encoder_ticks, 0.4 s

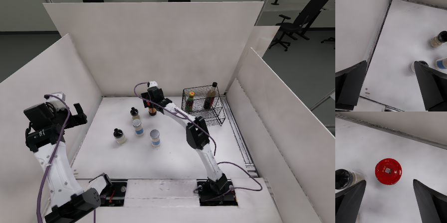R joints 39 133 123 -17 17 9, 525 72 182, 82 31 -47, 35 -94 -1, 90. L joints 33 59 80 -49 15 8, 258 426 338, 86 24 -46, 27 -96 0, 92. Camera -126 -36 850, 63 0 -77, -1 -100 -1
2495,3563,3448,1859,2236,2145,90,2422,2715,2961,1488,2220,2144,92

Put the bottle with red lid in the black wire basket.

2499,3578,3431,1881,2253,2150,92,2422,2715,2961,1488,2220,2144,92
